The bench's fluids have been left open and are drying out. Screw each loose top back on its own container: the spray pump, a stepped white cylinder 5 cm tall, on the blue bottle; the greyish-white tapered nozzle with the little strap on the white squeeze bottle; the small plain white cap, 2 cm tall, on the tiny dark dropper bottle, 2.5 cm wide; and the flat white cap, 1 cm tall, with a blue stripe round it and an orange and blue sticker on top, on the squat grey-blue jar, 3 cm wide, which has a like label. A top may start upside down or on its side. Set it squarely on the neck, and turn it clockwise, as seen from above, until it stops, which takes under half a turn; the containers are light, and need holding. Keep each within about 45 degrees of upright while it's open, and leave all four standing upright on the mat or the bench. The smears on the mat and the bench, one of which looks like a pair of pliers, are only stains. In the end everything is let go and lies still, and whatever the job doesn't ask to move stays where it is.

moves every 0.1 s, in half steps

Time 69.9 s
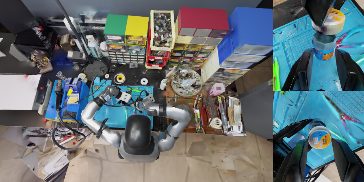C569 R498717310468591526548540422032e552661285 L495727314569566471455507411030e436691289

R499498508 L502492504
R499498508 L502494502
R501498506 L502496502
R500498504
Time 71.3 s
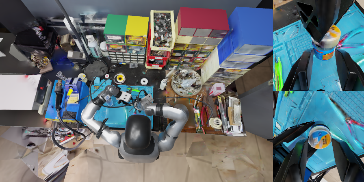C569 R496719313468590530548543423032e549660286 L495726314570566472456508410030e436691289

R495516506493514505500
R500510502489524509500
R500506500480546518500 L502498496
R500506498473564523500e492498501 L502498496
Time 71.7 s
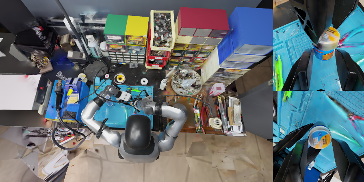C569 R496720314468590530530540414032e548660286 L495726315570566473457508410030e436691289

R500504498469574527500e492500501
R502504500469574527500
R500504500469574527500
R500504500471574527500
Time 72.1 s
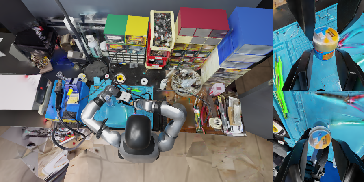C569 R496720314467590529491528404032e547660286 L495726315570566473456509410030e436691289

R500504500469578529500
R500504500466582532500
R500502500464588534500
R500502502464592536500
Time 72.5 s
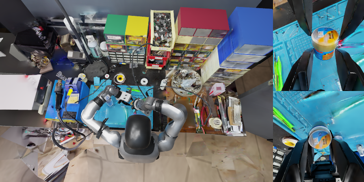C569 R496720314467590530440505420032e547660286 L495726314570566472456508410030e436691289

R500502502462594536500e523514507
R500502502462596538500e527516509
R500500502462596538500
R500500500464594536500
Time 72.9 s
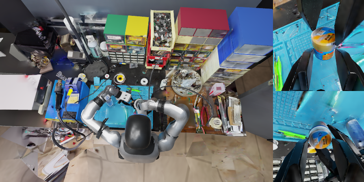C569 R496721314467589530412482457032e550661287 L495726314570566472457508410030e436691289

R500500500462596538500
R502500502462596538500
R504498500462596536500e509510505 L502500504
R502496496464592536500e507510509 L500500504
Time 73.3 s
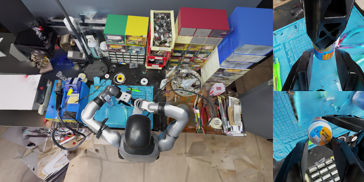C569 R497720315467589532412459523031e551662287 L495726313569566471455508411030e436691289

R499496494463592538500 L500500504
R495496491463588538505 L500500504
R491498489466582536500 L500502504
R487500488468576535505 L498504504
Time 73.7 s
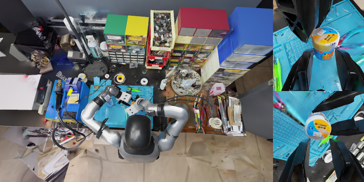C569 R499720316469589534448454572026e551663288 L495726313569566471455508411030e436691289

R485498486475554527500 L500502504
R483496486481534522505e496512514
R481496486490512515500e499512512
R479494488495502509500
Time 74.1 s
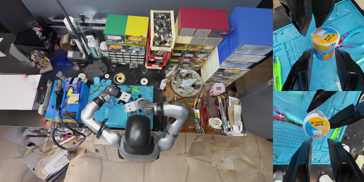C569 R500721316471589534470457585021e550664289 L495726314569566471455508411030e436691289

R477494487497494508519
R477494487497492508520
R480496484497490508513
R487500488498494504500 L496502496
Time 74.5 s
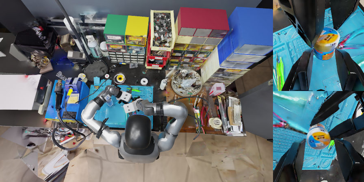C569 R497720314466588532469457585040e550664290 L496726315570566473457510410030e436691289

L495502493
L494502495
L496502496
hold
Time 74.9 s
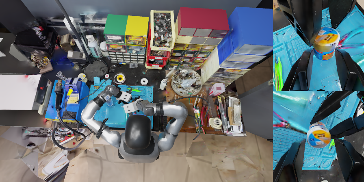C569 R497720314466589532469457585040e550664290 L495726314570566472456509411030e436691289

hold
hold
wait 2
R502494496498500500520
R505488494498500500520
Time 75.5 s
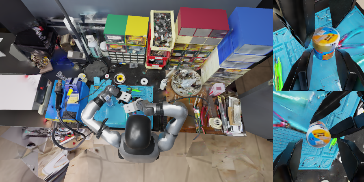C569 R497720313466589531469458585053e550664290 L495726314570566472456509411030e436691289

R505484491496500500512
R507478491496500502500
R505482492 L500500502500496498490
R504484496 L502500502500492496490
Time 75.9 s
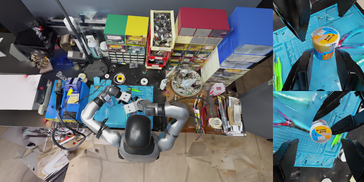C569 R498718312466590529469461586059e551663288 L495726314570566473457509410030e435691288

R502490498 L503500506502474486490
R502492500 L505500507503460476490
R502494500 L509500509499446470490
R502496500 L515498508500440466490
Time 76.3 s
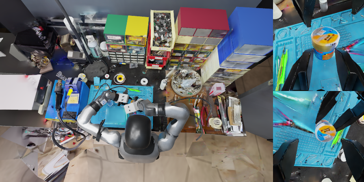C569 R498717312466590529469461586059e551663288 L495726317583556494483515403030e431692281

R502494500 L515498510496436467490
R502496500 L513498510494434467490
L513506512491434471490
L511512513489432475490
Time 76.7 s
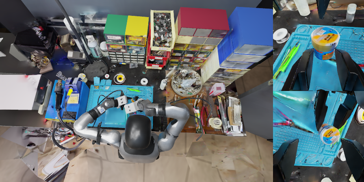C569 R498717312466589529469460586059e551663288 L496726320586541529526513404030e428693274

L511522513488436479490
L507528513488436481490
L504538515488440485490
L504540515487442487490
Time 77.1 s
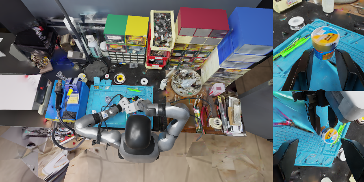C569 R498717312466589529469460586059e552663287 L497732323574536557561503420030e428696276

L502542514489446491490e510554537
L499542512491448493490e514564536
L500534514497464494490
L504528517504478496490
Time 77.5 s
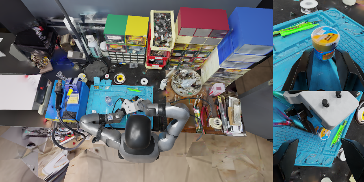C569 R498717312466589529469460586059e552663287 L498740325557538573580494440030e430705282

L499528512504488498490
L500524504
L498512502502500500529
L502506498502502500529
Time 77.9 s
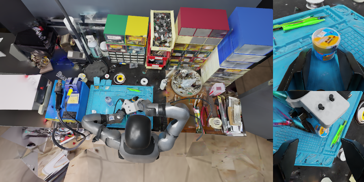C569 R498717312466589529469460586059e552663287 L497744327554537576583495444045e432709283

L502500496502502500522
L503500494
L503500492
L505502492
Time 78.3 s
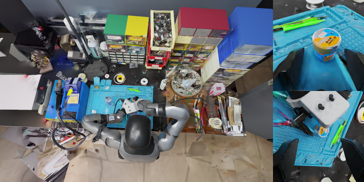C569 R498717312466589529469460586059e552663287 L497744327554536576582495443058e432709283

L505500494
L502500496
hold
hold
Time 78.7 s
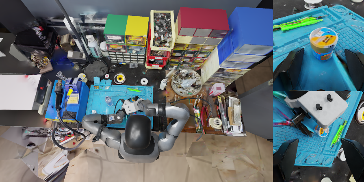C569 R498717312466589529469460586059e552663287 L498744326555536575582495443058e431709283

hold
hold
R500500500500500500510 L495498493
R500500502500500500510 L491496487
R500500500500500500506 L479486471498502500500
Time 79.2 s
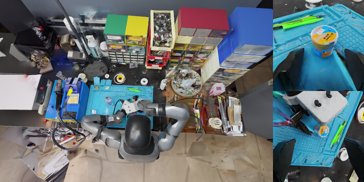C569 R498717312466589529469460586068e552663287 L496744325554537575582495443058e430708281

L471478456
L476454467494516503500
L494436483489532507500
L488430499488538519500
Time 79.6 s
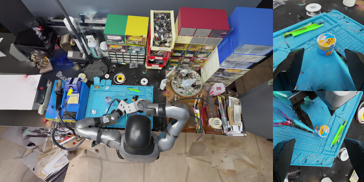C569 R498717312466590529469460586068e552663287 L492734322560539570576500435058e427697272

L482440496485538526500
L462444498492536537500
L448444500497536544500
L427448504506534551500
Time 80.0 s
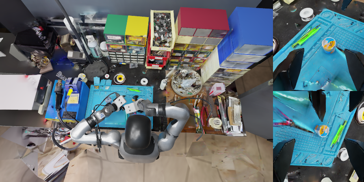C569 R498717312466589529469460586068e552663288 L487723321566553553556513418058e426690264

L419450505512532554500
R489502505499500510500 L405456507516530556500
R481504510500502518500 L401460507518528556500
R448514516486504549500 L385470501517530560500
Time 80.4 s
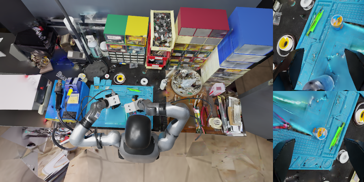C569 R497717313462588530471459586068e552664288 L474717320558568545533532411058e426689259

R419520521476506574500 L378474496517534566500
R394520526463506592500 L363496483504540573500e507484477
R384510527461504596500 L356514474493542578500e507484489
R380504525457496596500e488642549 L360536458476546574500
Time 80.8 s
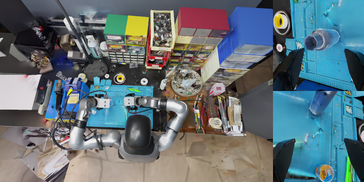C569 R480725317423562514497475597068e555684297 L449719315532589532490536407058e427687255

R383498523455492598500e468656537 L371546449464546570500
R401488521462492588500 L396566444456532555500
R419478519471492577500 L421566447457520541500
R448478512484494555500 L452550462469508525500
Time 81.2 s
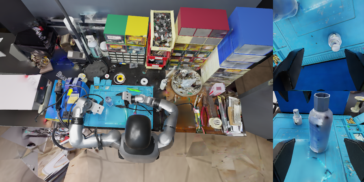C569 R464728320402522501501500600068e549707301 L433730306506600505463506407058e427687258

R465480506492494537500 L471536475478502516500
R482482500500496520500 L485516488489496507500
R487484492501496512500 L492506495496496502500
R491484489499496508500
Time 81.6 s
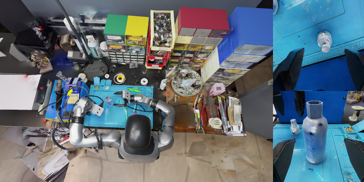C569 R462728322401512501501501600068e546711300 L431733304500600498461498408058e427687259

R489486487499496506500
R489486487499494506500
R489486487499494506500
R493488487497496506500
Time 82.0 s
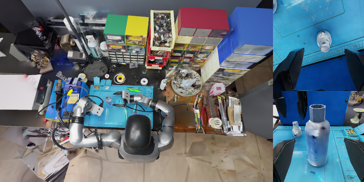C569 R461727321400510500500501600068e546712300 L430733304500600498462498408058e427687259

R497494494
R498496496
hold
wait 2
R494502501 L500506500
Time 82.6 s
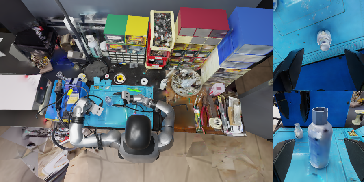C569 R461726321400509499499502600068e545712300 L430733304500600498463498407058e427687259

R488502501 L500514500
R478504502 L498526500
R470504503 L494536497
R467504504 L494540497
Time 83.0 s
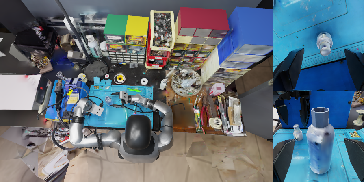C569 R457727321400508499499503600068e542713300 L430737304501600498464499407058e427688259

R467506504 L496542498
R471506505 L498538498
R473508503 L500536498
R482504502504500498489 L500526500498502500485
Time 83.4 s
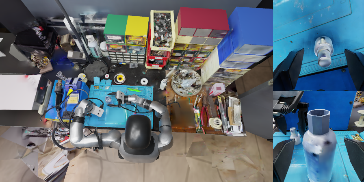C569 R452728321400508500500504600067e537714300 L429743303501600498464498407055e427688259

R488504501504498496489 L500520500498502500485
R494502499504498498461 L500512500500502500460
R496502498502498498466 L498506498500502502467
R498502496502498498479 L500504498500502502479
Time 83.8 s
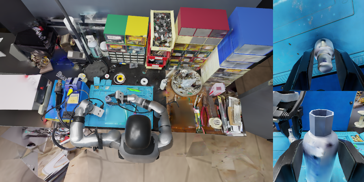C569 R451728322400508500500503600043e535714300 L429745303502600498464499407028e426688260

R498502498502498498484 L500502498498502502483
R498502498502498498484 L500502498498502502483
R498502498502498498484 L502502498498502500483
R502490498 L516490502501500494490
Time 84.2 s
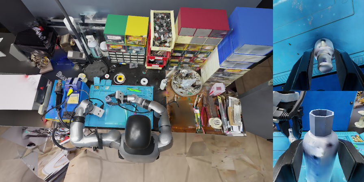C569 R451728322400509499500502600043e535713300 L429745303501600498463498407028e427688259

R504478498 L530478505501498490490
R523460507504498498490 L572456522516484470490
R548448523 L609436536527472453490
R570454538510500497490 L629420549541460444490
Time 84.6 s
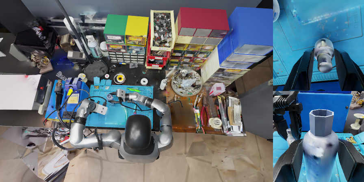C569 R456723324401511499499499600043e540710302 L441737308518598509474513404028e427687258

R578468539512498497490 L634410557547456443490e509480475
R584484544519496496490e551492496 L622410558545458455490e505488492
R585492546521496496490 L612412557540462464490
R591496547525502495490 L602416556533468478490
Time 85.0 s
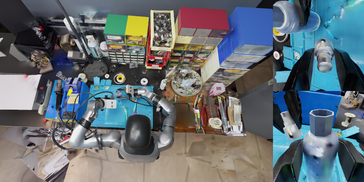C569 R470721330401515498496490599043e549707301 L463722318536585539503541409028e428687260

R595498547525506495490 L591430547522470484490
R598494539527512495490 L587438546513470493490
R595492531527514495490 L583442546506468501490
R599490529531520493490 L581454547497466508490
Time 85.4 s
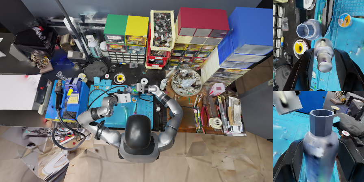C569 R487721337402519507502475597043e558706298 L484711326536580549512548413028e435689285

R596490523533520496490 L577472545487464511490
R584496522531518495490e550508465 L572486542483468512490
R570500520529514495490e535514472 L567500530475476511490
R544500517525510497490 L545512525481482508490
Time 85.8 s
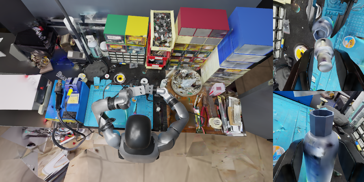C569 R500723340404521519510460591043e566707293 L498708332524586545521541411028e454678297

R534498516523508497490 L530506523489488505490
R521498510512506499490 L510498515498492502490
R515496510506506501490 L505492511
R511494507 L501488506
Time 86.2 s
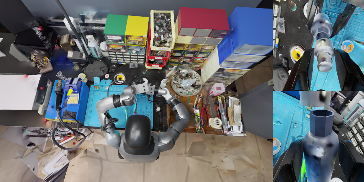C569 R502723341405520522510454588043e567707292 L500710333520589541524537410028e459677298

R511494505 L501488506
R509494505 L501488506
R509494505 L501488506
R506496505 L502492504
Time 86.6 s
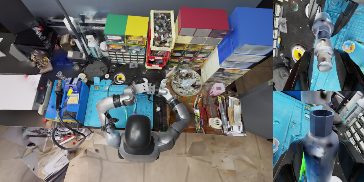C569 R503723342405520523512453588043e568707292 L500709334520588543525538411028e459676298

R504498502 L502496500
hold
hold
hold
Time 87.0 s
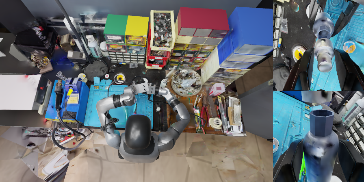C569 R503722342405520524512453588043e568707292 L501709334520588544525538411028e459676298

hold
L506498501498502498505
L512496501494504495500
L517500506494502495500
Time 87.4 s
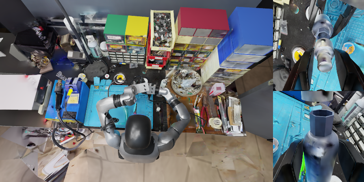C569 R503722342405520524512453588043e568707292 L502708334522588542524537410028e460676298

L519506510
L515516512
L509520513
L506526515e502504502
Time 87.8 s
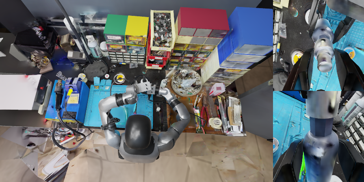C569 R503722342405519524513453588043e568707291 L505710336522588542524537410028e462677299

L506528515e502504502
L505530511
L505526509
L502518504499512506500
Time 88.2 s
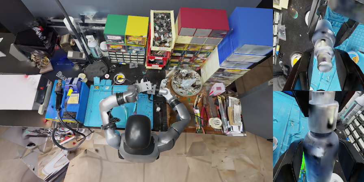C569 R504723343405520525514454588043e568707291 L506713338523588543524537410028e463678300

R496496496 L500514502503522512500
R494494495 L498512502509550527500
R494494495 L498512502516570538500
R494494495 L496512502519586546500
